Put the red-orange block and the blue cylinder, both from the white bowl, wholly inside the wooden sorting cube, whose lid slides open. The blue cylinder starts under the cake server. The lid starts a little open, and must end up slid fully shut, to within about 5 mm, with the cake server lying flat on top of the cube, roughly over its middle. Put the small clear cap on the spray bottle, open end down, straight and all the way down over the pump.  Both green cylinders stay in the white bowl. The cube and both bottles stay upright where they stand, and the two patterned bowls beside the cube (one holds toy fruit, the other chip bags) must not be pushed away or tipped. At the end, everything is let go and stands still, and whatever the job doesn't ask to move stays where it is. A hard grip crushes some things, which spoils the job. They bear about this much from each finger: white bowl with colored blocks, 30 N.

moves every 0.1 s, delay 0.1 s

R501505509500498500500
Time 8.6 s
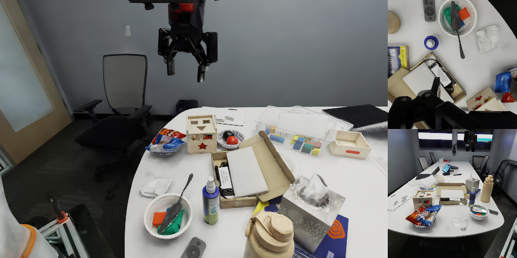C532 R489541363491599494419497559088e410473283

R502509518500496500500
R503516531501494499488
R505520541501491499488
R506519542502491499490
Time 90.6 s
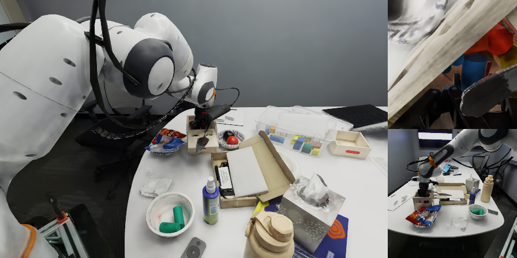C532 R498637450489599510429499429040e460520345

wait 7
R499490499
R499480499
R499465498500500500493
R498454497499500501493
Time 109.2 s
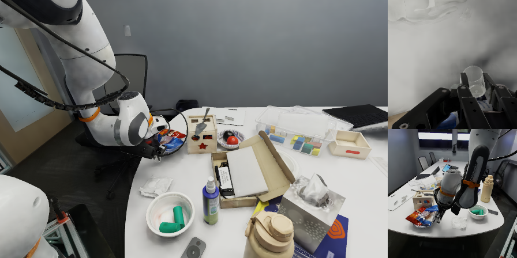C532 R449642415509597523407500537024e425491337

R498408484
R498431483
R499433480
R509439470
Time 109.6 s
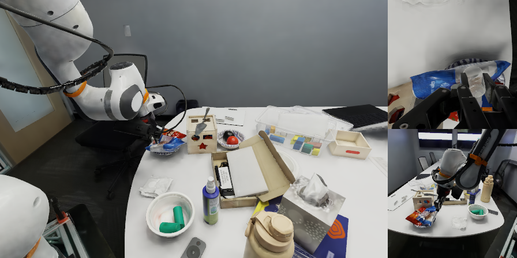C532 R449619415509597524407500537024e422479319

R519437461
R528446454
R532457450
R531468449
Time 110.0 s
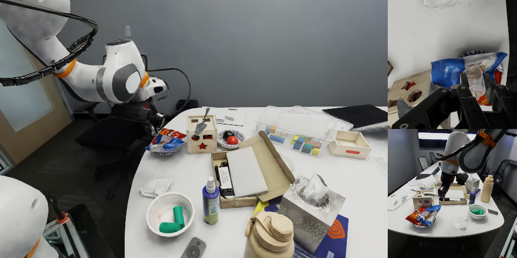C532 R454603408509597523407500537024e419474303

R522479458
R522485460
R523488459
R528489456
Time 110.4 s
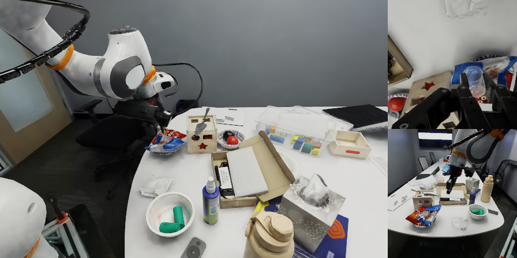C532 R462597397509597523407500537024e418473291

R524490462
R524490461
R525492460
R528493456
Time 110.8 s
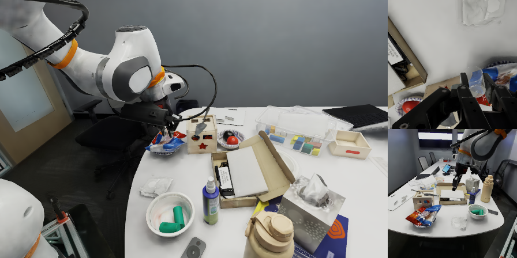C532 R470596388509597523407500537024e418473285

R523494462
R524494461
R525495460
R528495457
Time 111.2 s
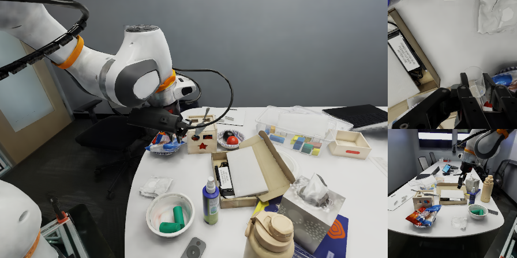C532 R478595379509597523407500537024e417473280

R524496462
R524496462
R525497460
R528497457
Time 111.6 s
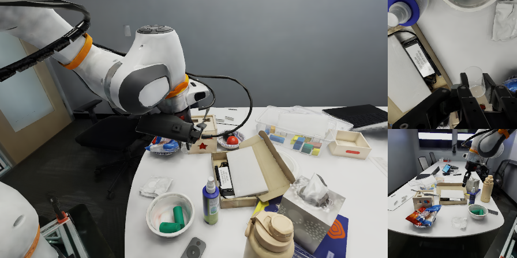C532 R486595370509597523407499538024e417474276

R523497462
R523498462
R521499464
R521500465
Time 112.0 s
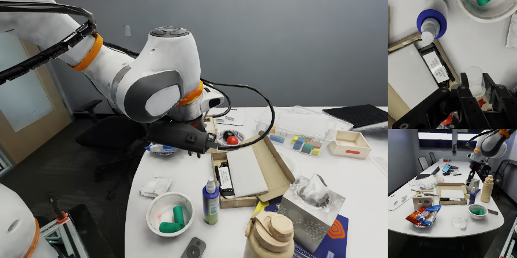C532 R494596360509597523407499538024e417474273

R519500468
R515499473
R512500477
R510501481
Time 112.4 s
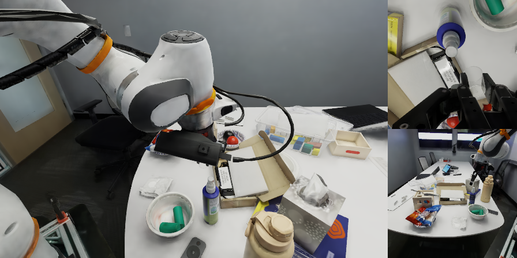C532 R499597353509597524407499538024e417474272

R509502483
R509503484
R509504485
R509504485
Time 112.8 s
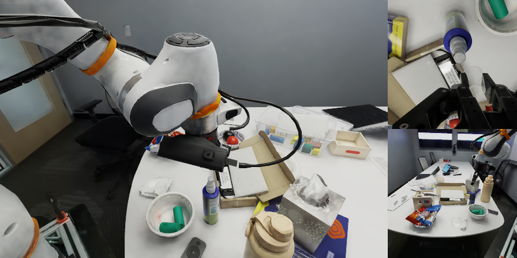C532 R501598350508597524407499537024e418474272

R510504486
R509503488
R508502491
R507500493
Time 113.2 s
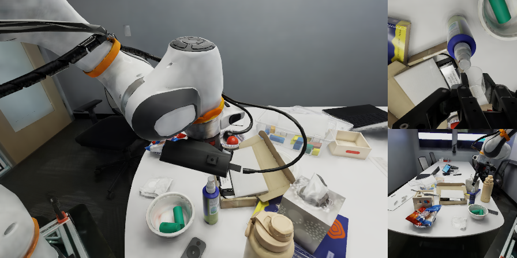C532 R502599348508597523407499537024e418474272

R507499494
R507499494
R507499494
R506499495
R505499496
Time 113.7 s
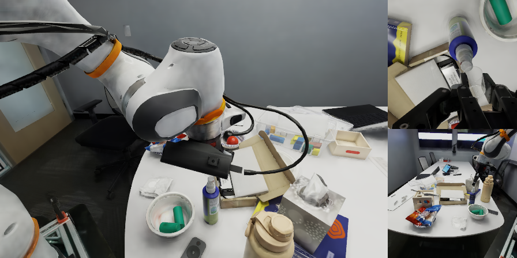C532 R503599347508597523407499537024e418474272

R503499497
R502500499
hold
hold
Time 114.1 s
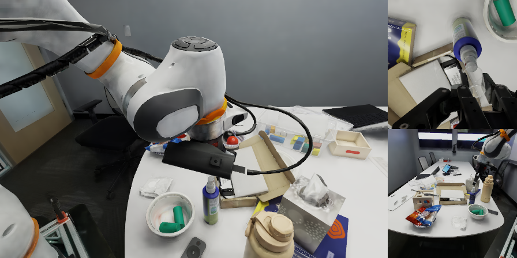C532 R504599346509597522407500537024e418474272

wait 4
R499504500
R499508499
R499512499
R499514500
R498516501
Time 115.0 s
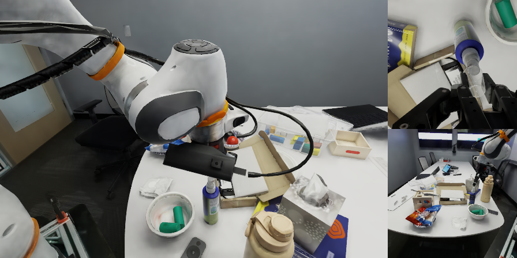C532 R505601345509597521407500538024e419474273

R496516503
R495516504
R495515504
R493519501
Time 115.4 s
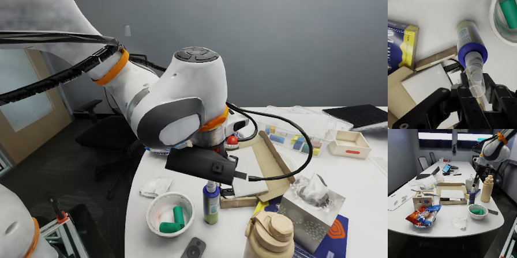C532 R506603346510597521407502538024e421474275

R492522499
R491523498
R490526496
R489530494498499503490
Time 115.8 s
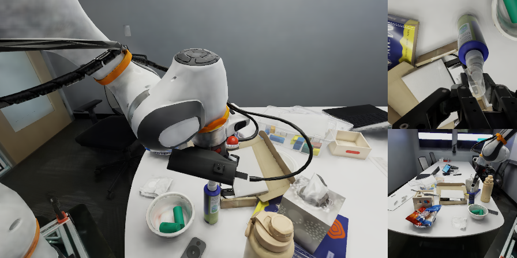C532 R507603347512596524407502538024e422474276

R488531493497499503490
R487531491496499504490
R486531489496499504490
R485531488495499504490
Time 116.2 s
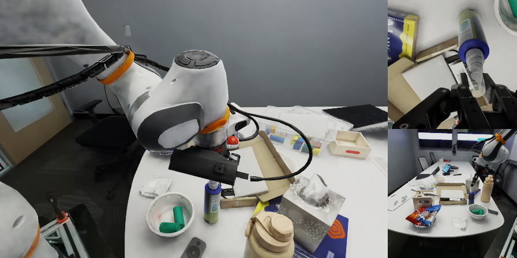C532 R508603349513596526407502538024e423474276

R485531488495499504490
R484531487495499504490
R484531487495499505490
R484531487495499505490
R484531487495499505490
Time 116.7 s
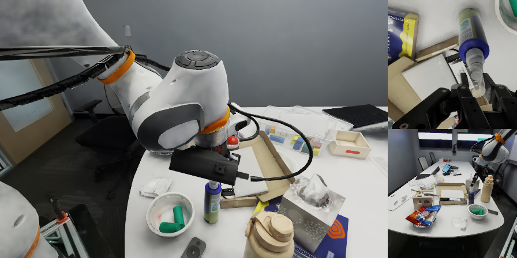C532 R508603349513596527407502538024e423474276

R484531487494500504490
R484531487494500504490
R484531487494500504490
R484531487494500504490
R484531487494500504490
R500500500500500500490
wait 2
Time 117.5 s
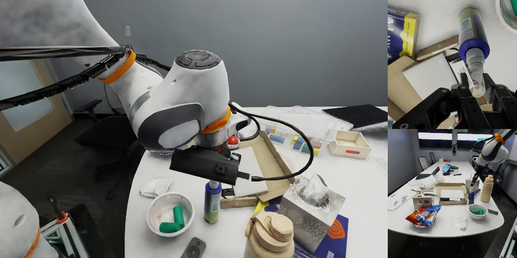C532 R508603349513595527407502538024e423474276

R498502499
R498502499
R497502497
R495502495498500501490
R493502494
R490502493497500503490
R488502492497500503490
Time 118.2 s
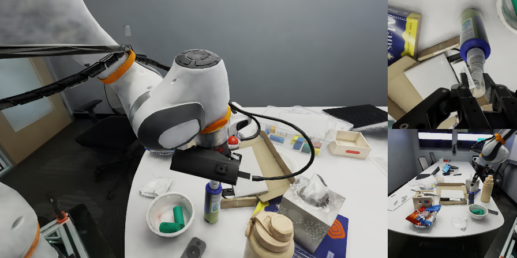C532 R509602348513596526407503538024e423474277

R487501491497500504490
R486500492497500504490
R485500493498500504490
R485498494498500504490
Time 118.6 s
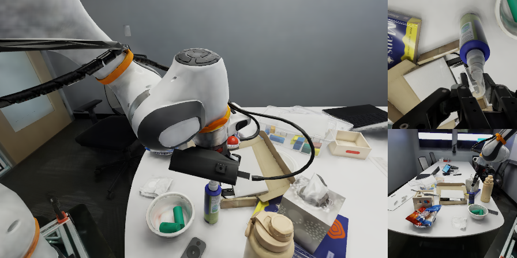C532 R507603347512596524407503537024e422474276

R484497496498501504490
R486497497499501503490
R488496498
R490496499
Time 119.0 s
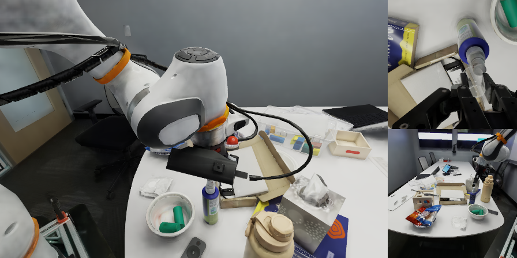C532 R506603346510597522407502537024e421474276

R491496498
R491496498
R491496499
R492496499
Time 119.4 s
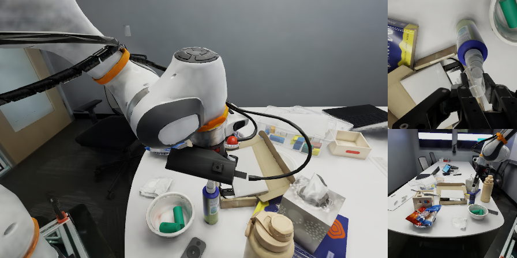C532 R505603346510597521407501537024e421474276

R494496500
R497497500
hold
hold
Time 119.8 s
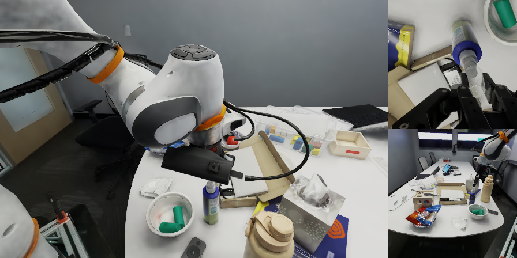C532 R503602346509597522407500538024e419474273

hold
R501502500
R501502500
R501502500
R502502500
R502502500
R502502500
R502501500
R502501501
R502500501
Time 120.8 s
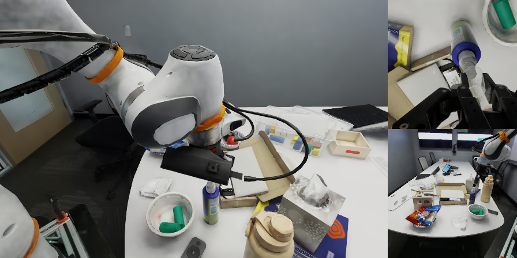C532 R503602345509597522407500538024e419474273

R502499501
R502499501
R502499501
R504499502
R505499502
R504501502
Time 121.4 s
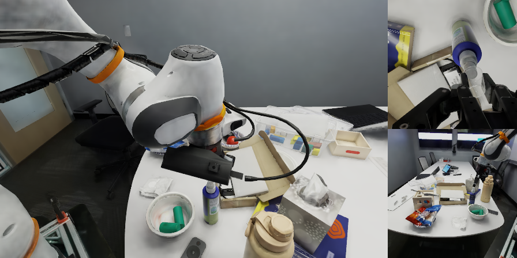C532 R503602346509597522407500538024e419474273

R503503501
R501505501
R501505502
R501505502
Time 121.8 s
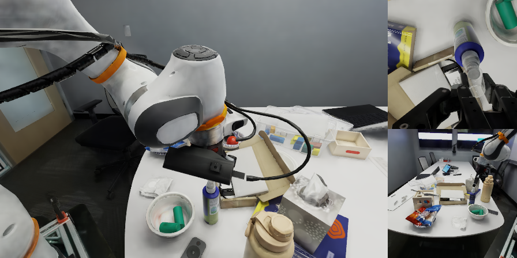C532 R504602345509597521407500538024e420474274

R501505503
R501505504
R501506504
R500506503
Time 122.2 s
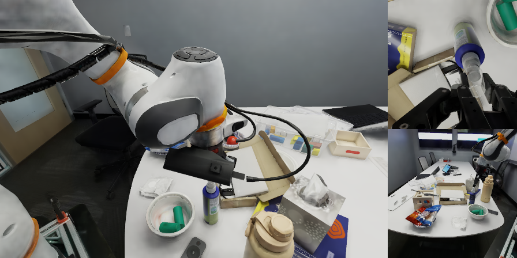C532 R504603345509597521407501538024e420474275

R500506503
R500506502
R500506502
R499506502
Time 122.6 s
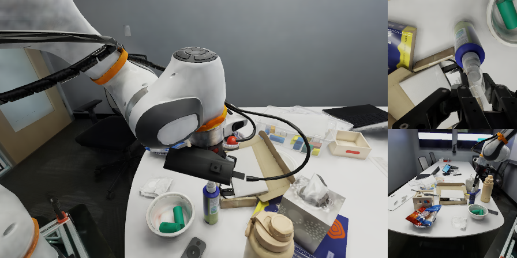C532 R504603346509597521407501538024e421474275

R499506501
R498506499
R497506498
R497506497
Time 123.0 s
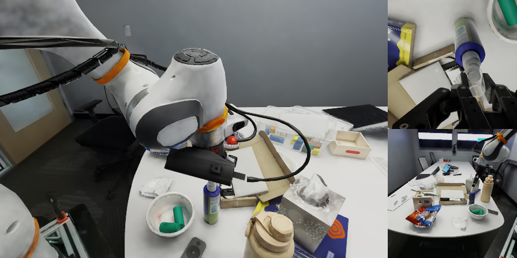C532 R505603347510597523408500538024e421474276

R497506497
R497506497
R497506497
R497506497
R497504498
R497503498
R497501498
R496499499
R496497499
R496496499
R496496499
R496496499
R496496499
R496496499
R496496498
R497496497
R499496497
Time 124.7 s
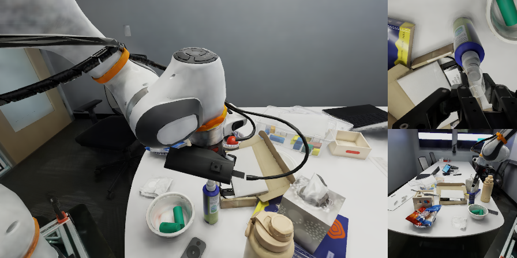C532 R504603347509597522407500537024e421474276

R500496498
R501496500
R500496501
R500497501
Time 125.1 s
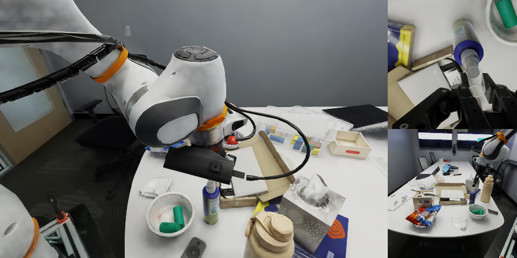C532 R504602346509597522407500537024e420474275

hold
hold
hold
hold
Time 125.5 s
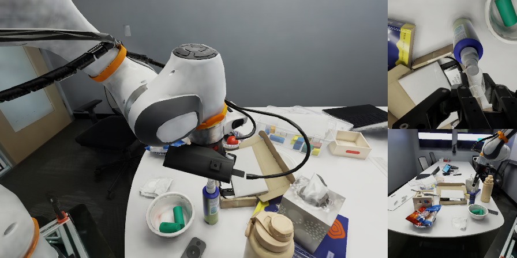C532 R504602346509597522407500538024e420474274

hold
R500503500
R500504500
R500505500
R500507500
R500508500
R500509501
R501511501
R502512501
R502513502
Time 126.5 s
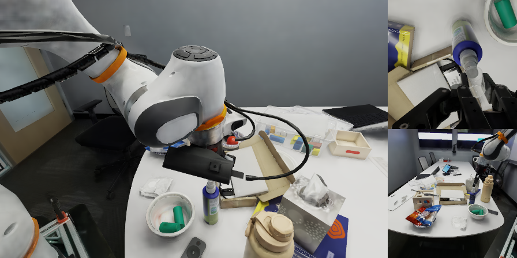C532 R504603346508597521407500538024e420474275

R503513503
R503511504
R503509505
R503507505
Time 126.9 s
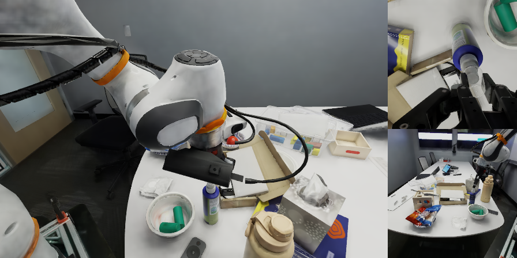C532 R503604345508598520407499538024e421474276

R503506505
R503506505
R503505504
R502504502
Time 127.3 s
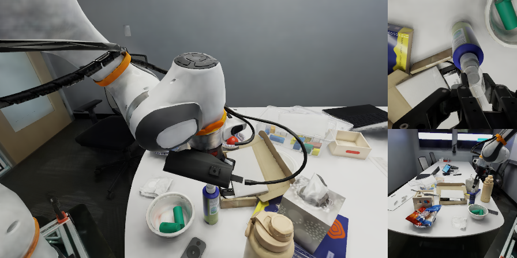C532 R504605346508597522408500538024e422474277

R502502501
hold
hold
hold
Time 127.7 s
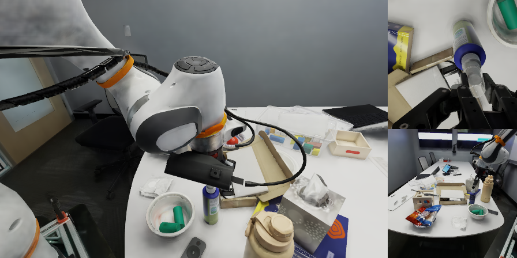C532 R504607346509597522407500538024e423474278

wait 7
R500501500
R500503500
R500506500
R499508500
R499511500
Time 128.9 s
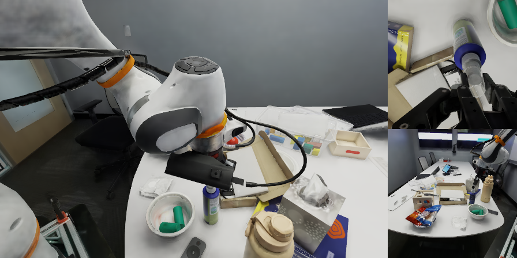C532 R504607347509597523407500538024e423474278

R498513499
R499514499
R499514498
R499511499
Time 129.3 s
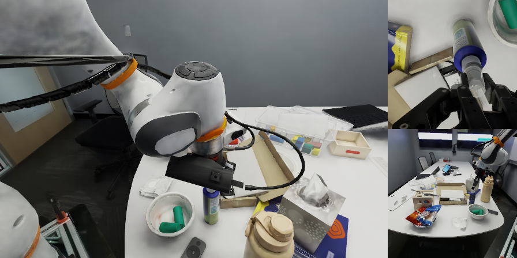C532 R504609347509597523407500538024e424474280

R499508499
R499506499
R498506498
R498506498
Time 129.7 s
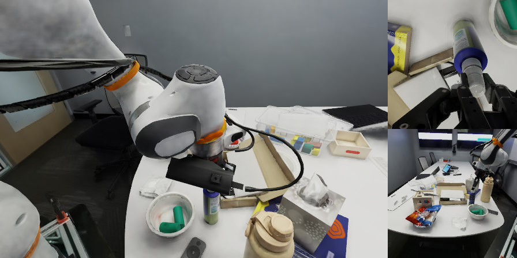C532 R504610347509597523407500538024e425474281

R498506498
R498506498
R498505498
R498505497
R498505497
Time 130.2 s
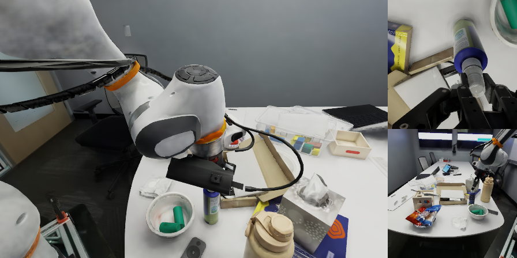C532 R505610347510597523407500538024e425474281

R498505497
R498505497
R498505497
R498504497
R498502497
R498502497498500501522
R498502497498500501522
R498502497498500501522
R498501498499500501513
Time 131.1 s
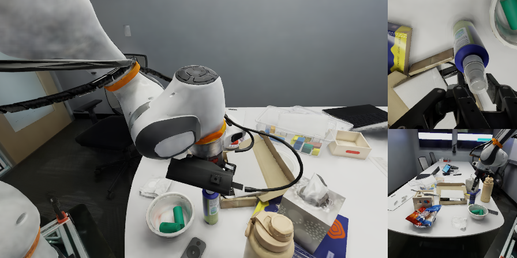C532 R504610347509597523407500538037e425474282

hold
R500497500
R500496501
R500496501
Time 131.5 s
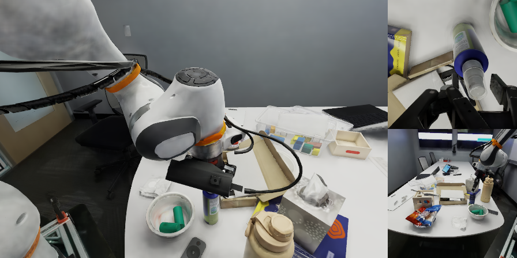C532 R504611346509597522407500537046e426474282

R500496501
R500496500
R500497500
R499497499
R499489499
R499481499
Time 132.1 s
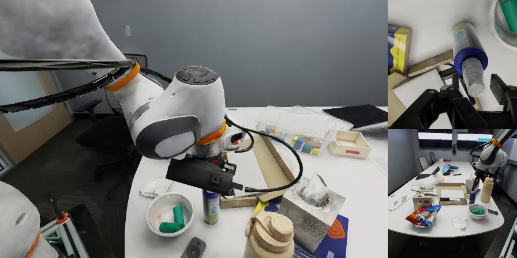C532 R504610347509597522407500537046e425474281

R500472500
R499466500
R499456500
R498449500
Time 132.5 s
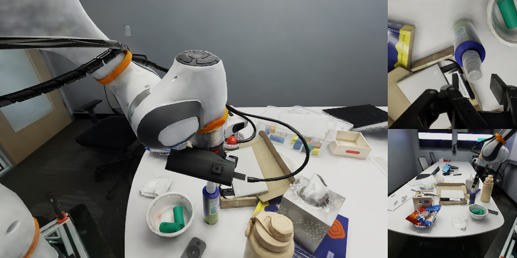C532 R505603346509597521407500537046e421474276

R498451500
R497457500
R496474500
R496488501
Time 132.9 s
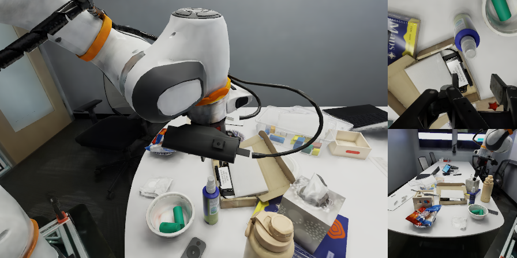C532 R505588346509597522407500537046e413475267

R497499501
R498503502
R498505502
R498505502
